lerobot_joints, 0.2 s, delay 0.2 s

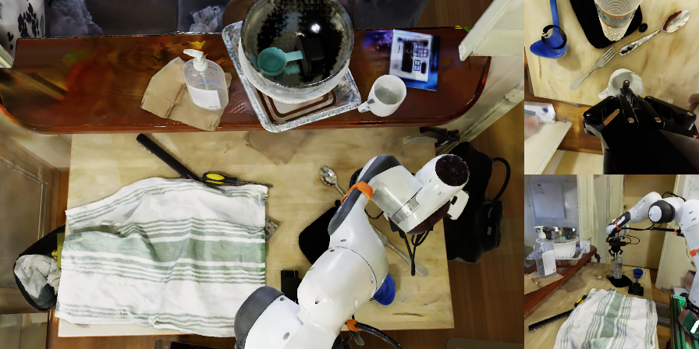R joints -15 34 -21 -91 12 123 30, 585 -365 111, -2 0 -100, 94 35 -2, 13. Camera 283 -32 1445, 24 4 -97, 14 -99 0
{"j1.pos": -14.9, "j2.pos": 33.8, "j3.pos": -20.5, "j4.pos": -91.4, "j5.pos": 12.2, "j6.pos": 123.1, "j7.pos": 30.3, "grip.pos": 15}

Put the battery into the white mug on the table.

{"j1.pos": -15.1, "j2.pos": 35.4, "j3.pos": -19.9, "j4.pos": -93.4, "j5.pos": 13.4, "j6.pos": 127.4, "j7.pos": 28.8, "grip.pos": 0}
